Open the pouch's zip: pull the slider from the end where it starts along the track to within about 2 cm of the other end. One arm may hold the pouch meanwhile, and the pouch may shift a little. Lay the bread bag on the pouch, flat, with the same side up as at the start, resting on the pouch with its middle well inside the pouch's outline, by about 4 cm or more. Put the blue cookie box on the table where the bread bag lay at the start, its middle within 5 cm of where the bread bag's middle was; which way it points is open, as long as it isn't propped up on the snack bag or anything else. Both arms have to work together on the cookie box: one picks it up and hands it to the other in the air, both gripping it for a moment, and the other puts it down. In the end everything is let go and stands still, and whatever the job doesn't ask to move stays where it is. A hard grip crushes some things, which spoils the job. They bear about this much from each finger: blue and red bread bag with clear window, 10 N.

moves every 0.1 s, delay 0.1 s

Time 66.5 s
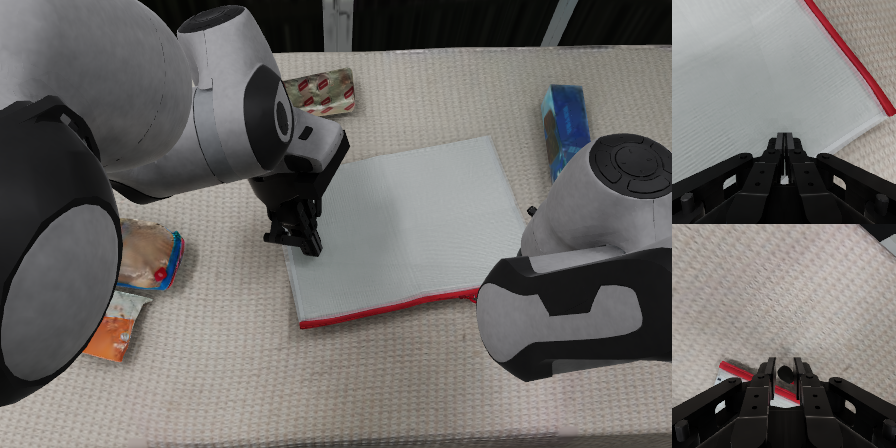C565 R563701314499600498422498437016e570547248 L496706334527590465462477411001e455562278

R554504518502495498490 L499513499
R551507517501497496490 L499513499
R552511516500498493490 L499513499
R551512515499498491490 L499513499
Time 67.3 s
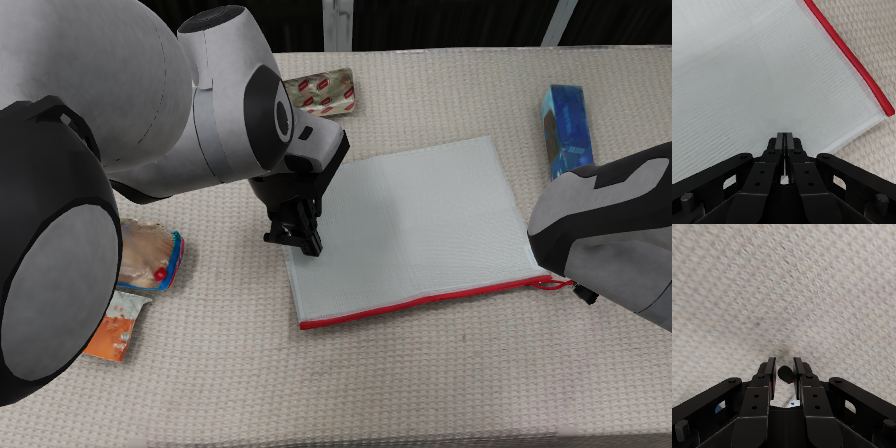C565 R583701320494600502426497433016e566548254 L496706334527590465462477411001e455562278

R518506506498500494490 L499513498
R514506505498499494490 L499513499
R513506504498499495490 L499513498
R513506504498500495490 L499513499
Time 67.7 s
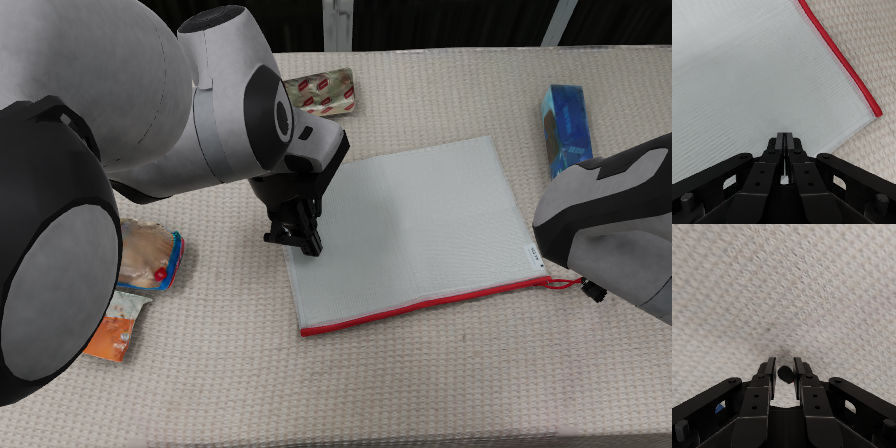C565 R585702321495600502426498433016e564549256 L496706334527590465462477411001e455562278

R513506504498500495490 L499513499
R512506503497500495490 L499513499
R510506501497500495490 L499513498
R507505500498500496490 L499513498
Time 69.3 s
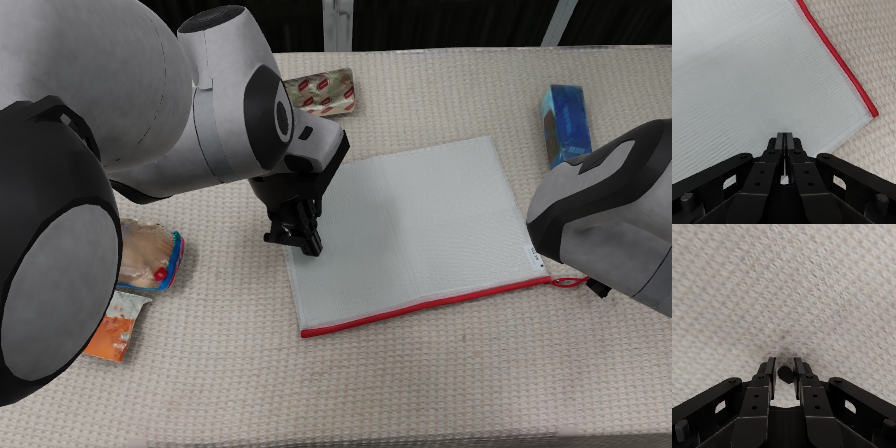C565 R589704322502600499426501433016e560551261 L496706334527590465462477411001e455562278

R498498498 L499513498
R497498499 L499513498
R497499499 L499513498
R498499500 L499513498
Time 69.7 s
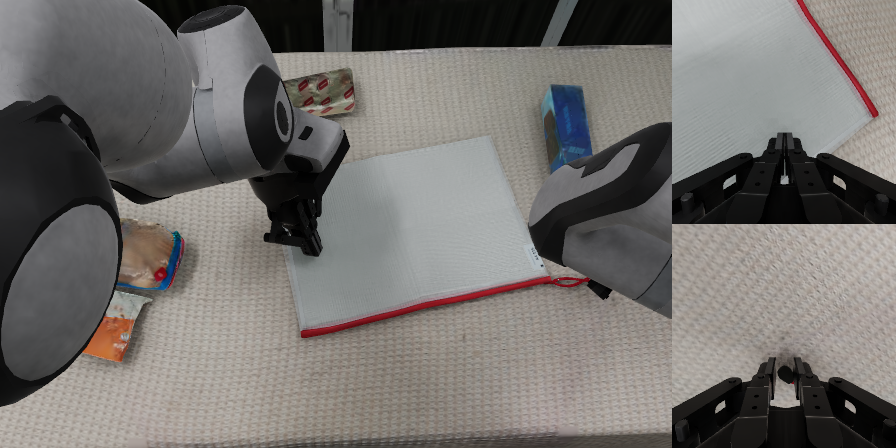C565 R589704322501600500426501433016e560550260 L496706334527590465462477411001e455562278

L499513498
L499513498
L499513498
L499513498
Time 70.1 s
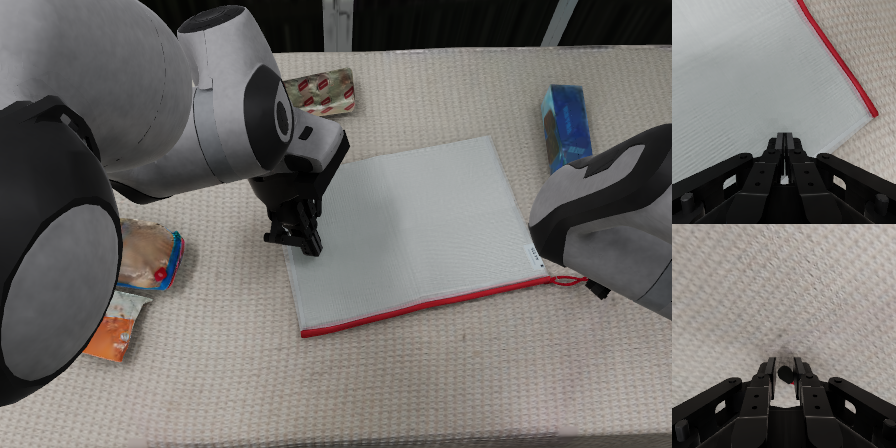C565 R588703322500600500426500433016e561550259 L496706334527590465462477411001e455562278

L499513498
L499513498
L499513498
L499513498
R501501500500500500520 L499513498
R501501500500500500520 L499513498
R500501500500500500520 L499513498
R499501500500499500513 L499513498
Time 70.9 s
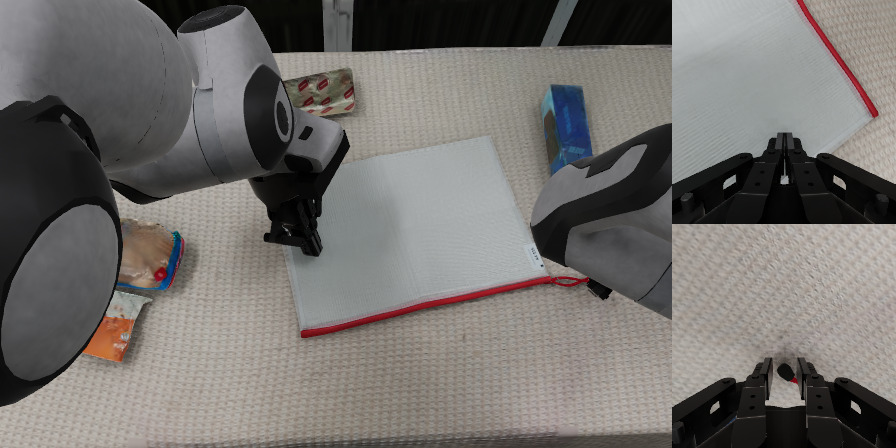C565 R589703321500600500426500433023e561550259 L496706334527590465462477411001e455562278

L499513498
L499513498
L499513498
L499513498
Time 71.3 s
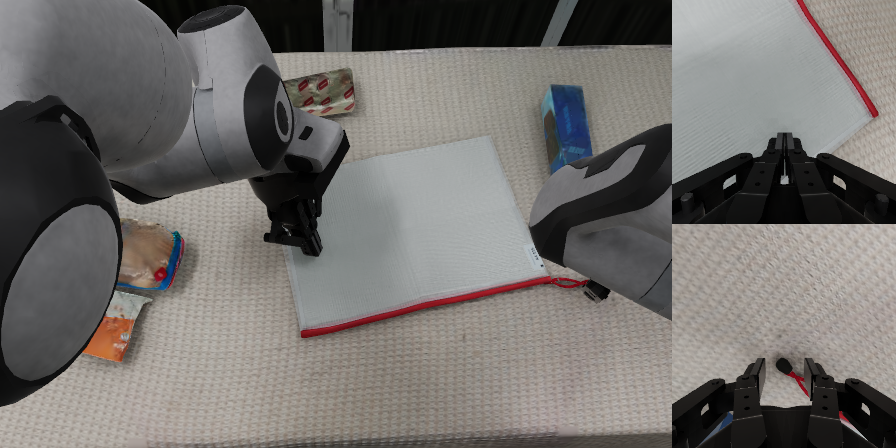C565 R588703321500600500426500433036e561550259 L496706334527590465462477411001e455562278

L499513498
L499513498
L499513498
L499513498
L499506499
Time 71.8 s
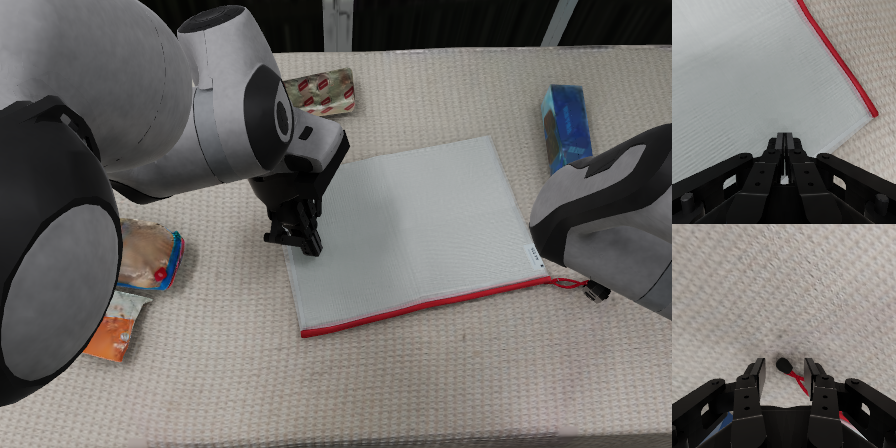C565 R588703321500600500426500432036e561550259 L496706334527590465462477411001e455562278

L499500499
R501494500 L499480499
R501487500 L500461499
R500466500 L491437500
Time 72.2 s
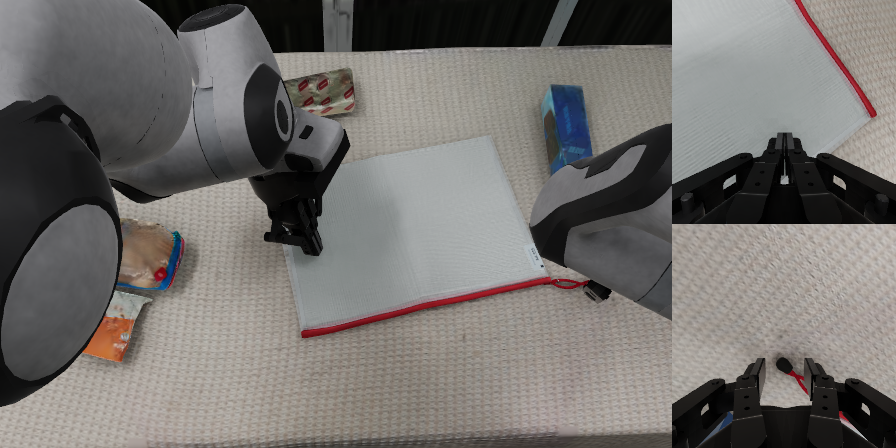C565 R589703322501600500427501432036e562550258 L497705334527590465462477411001e455562277

R495447500 L480416499
R488435510500509505536e591491410 L451425500499498509540
R486424522502515506536e581495414 L423444500498496516540
R491436544504529506536e543497456 L405471499497494520540
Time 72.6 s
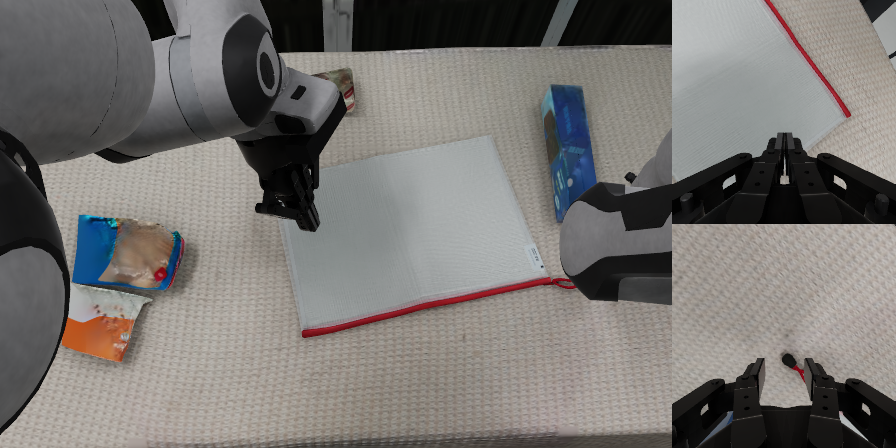C565 R590697322505600497428502431036e570548251 L496691336528589464460477411002e453557271

R496456560504539504524 L399493497496493521540
R499485565501544500512 L399505495495494520540
R500508568496545496500 L402509495495494520540
R505519563493539491500 L408509496495494519534
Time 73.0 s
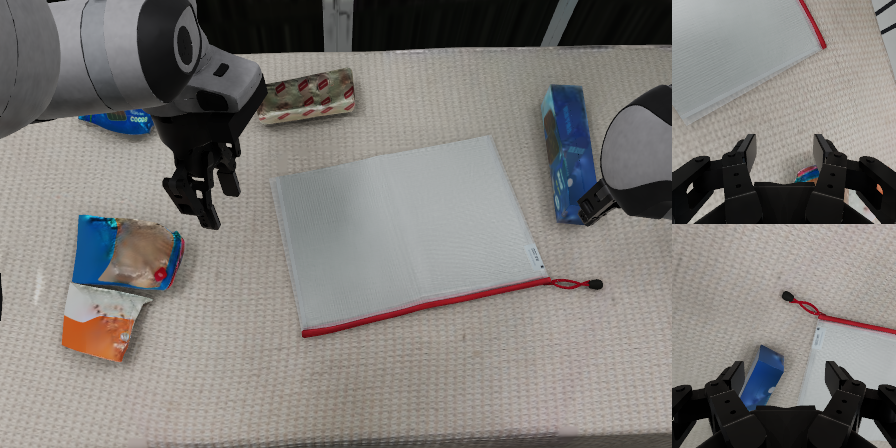C565 R584679339490599505407493464072e578547243 L466687339513592463470468410057e447555268

R510522558492533488500 L414508498495494519522
R510520544492525489500 L426505499496495517509
R508515532493518492500 L437503501496496515500
R508508518495512495500 L454499501497497512500
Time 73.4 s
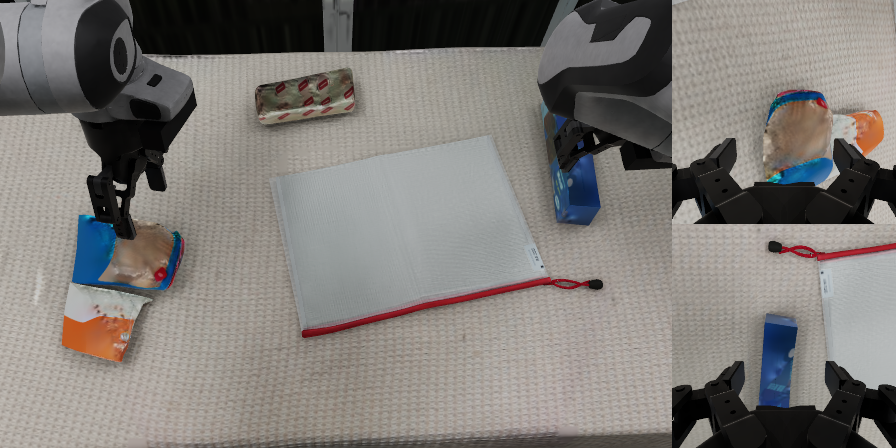C565 R584684354497600503400497494072e557551261 L442691339501592461479462410085e444556271

R507502510497508498500 L465497501497497510500
R505499505498506500500 L477494499498498508500
R502498502498504500500 L484492498498498507500
R500499502498504500500 L487491497498498506500
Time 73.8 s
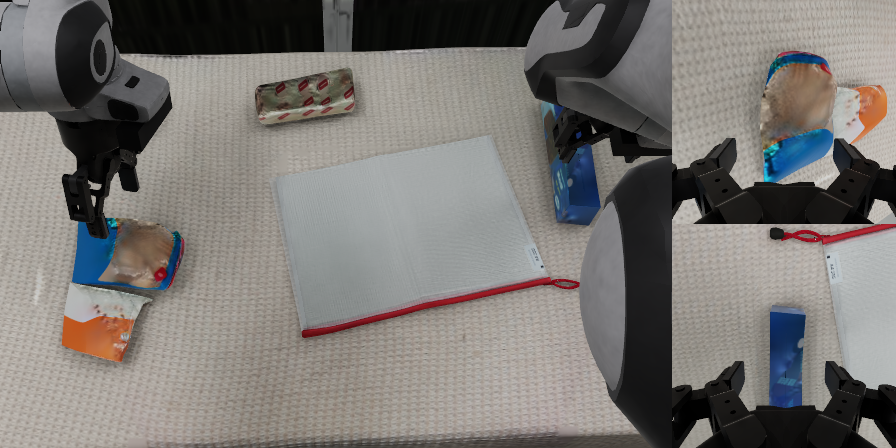C565 R586686357500600502400500500072e552554266 L434693340497592460482460410085e443558274

R498499502498503500500 L488491496498498506500
R499499502498502500500 L488491496498498505500
L488491496498499505500
R501501501 L490492497499499504500
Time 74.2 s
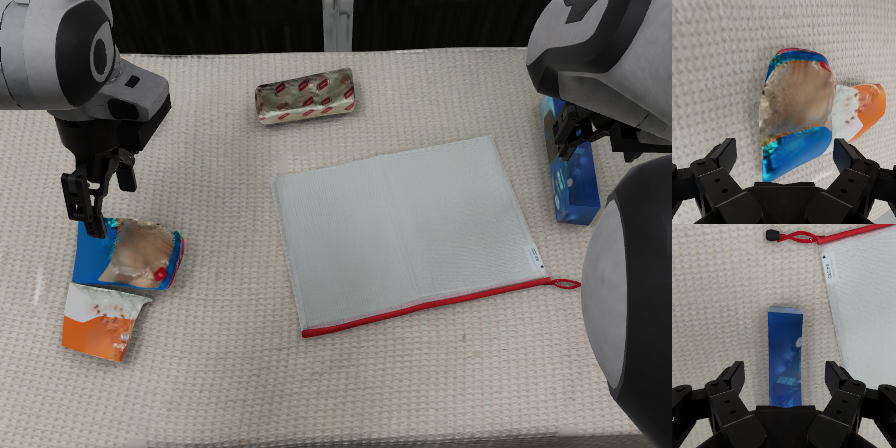C565 R585685357499600501400499502072e552554266 L433693340496591459483459410085e443558274

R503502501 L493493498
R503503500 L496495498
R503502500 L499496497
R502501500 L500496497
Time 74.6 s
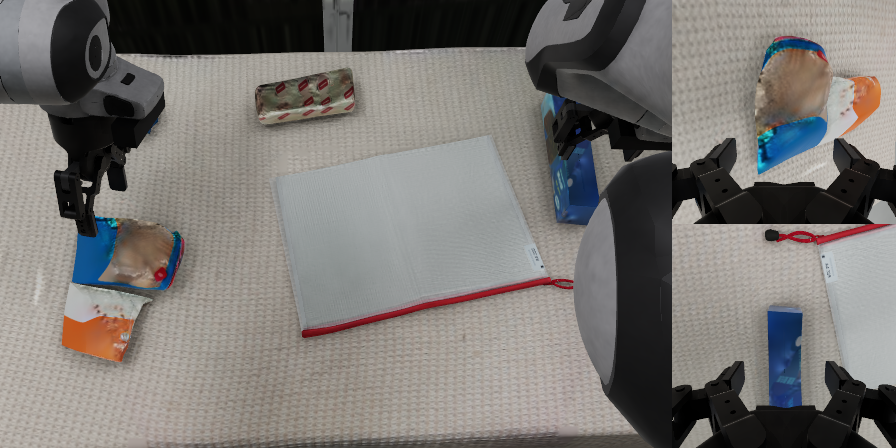C565 R585685357500600500400500502072e552555267 L431692340493590458486457411085e443558274

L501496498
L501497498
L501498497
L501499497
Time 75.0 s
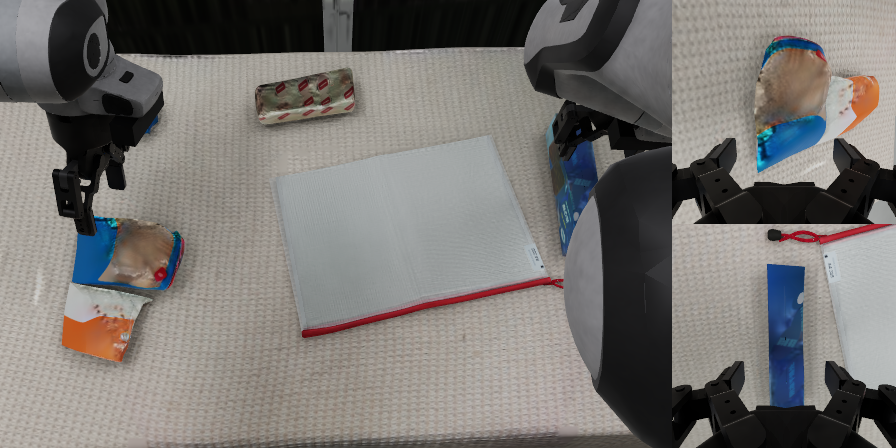C565 R586686358500600500400501502072e551555267 L431691340493591458486458411085e443558274

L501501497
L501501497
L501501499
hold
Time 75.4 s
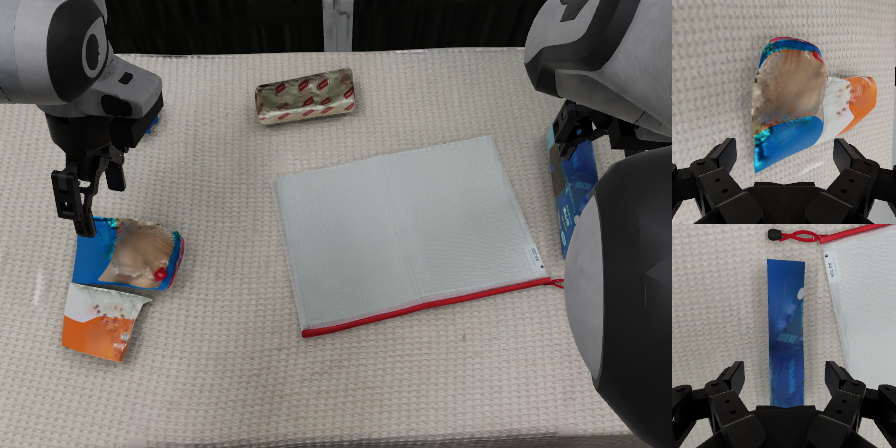C565 R586685358500600500400501502072e551555267 L431691339494590458486457411085e442557273

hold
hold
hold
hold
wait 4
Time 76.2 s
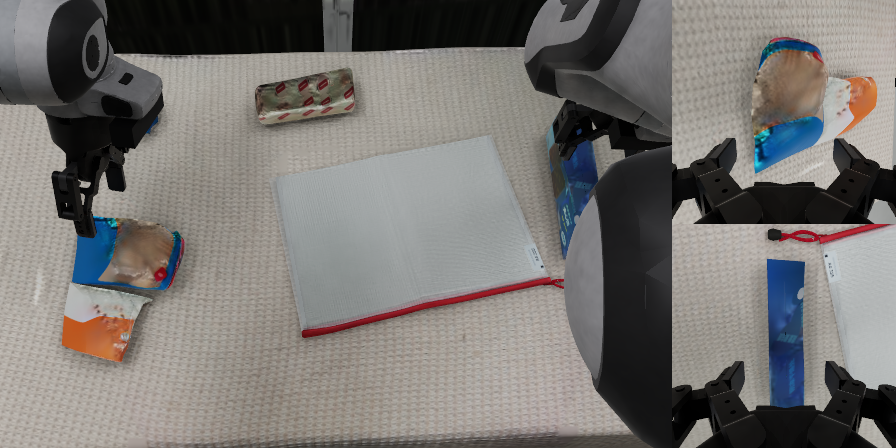C565 R586685358500600500400500502072e551555267 L431691339494591458486458411085e442557273

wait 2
R498503494 L503506498
R498507489 L506511495500499500500
R497517475 L511520492
R497526462 L515528489499497500500
R496531459 L513529489499497500500
R494532460502497501500 L511529491499497500500
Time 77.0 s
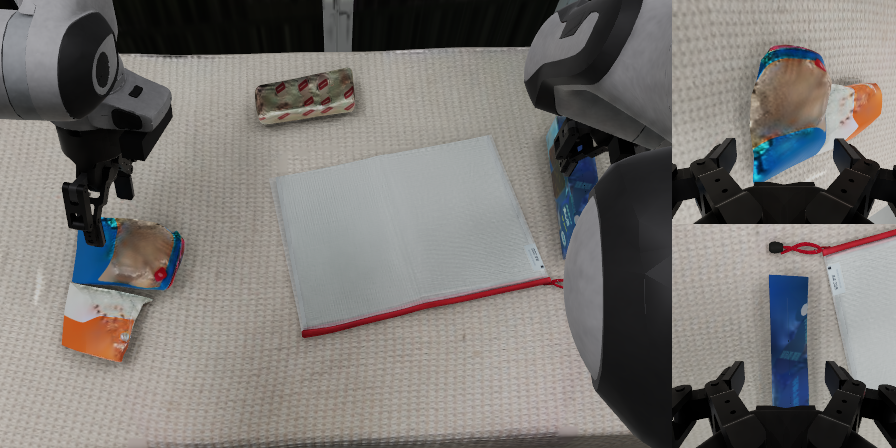C565 R587690352501600498400501504072e551555267 L434695337493591459485459410085e443557273

R492532473502497501484 L507527493
R492531485502497501484 L504525494
R495526495502498500484 L503523495
R501524499 L503521496
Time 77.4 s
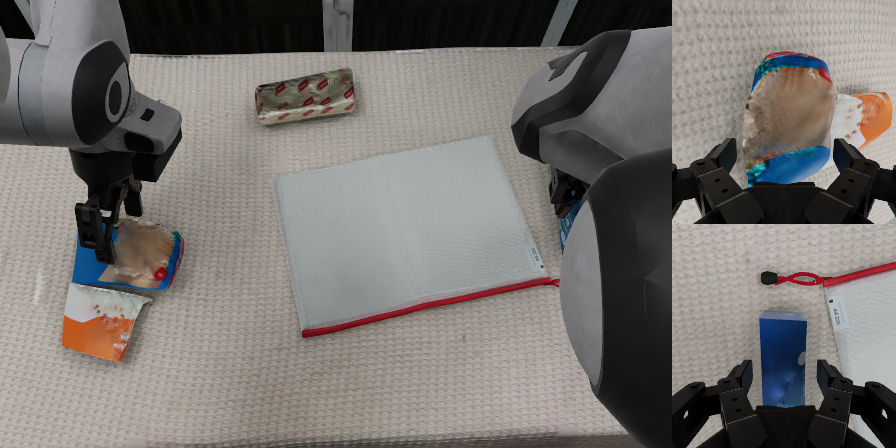C565 R584699343498600499400498503057e551555268 L435700334493591459486458410085e443558275

R505518500501498497460 L503517499
R506514500500498497460 L503513501
R505511501500498497460 L503510502
R504508502500498497460 L503509502
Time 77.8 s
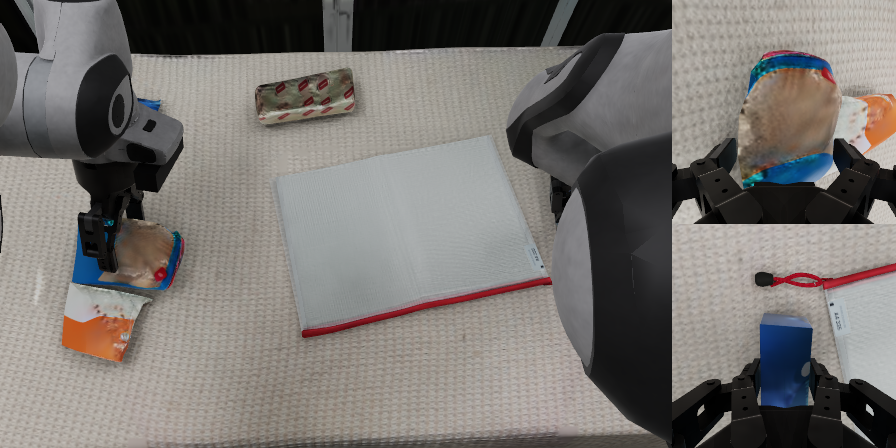C565 R584702343497600500400497503038e551557270 L435703333493591459486458410085e443559276

R504508501500498497466e496505507 L503509502
R504508502500498497466 L503508502
R504508502500498497466 L503506503
R504508502500498497490 L502504504
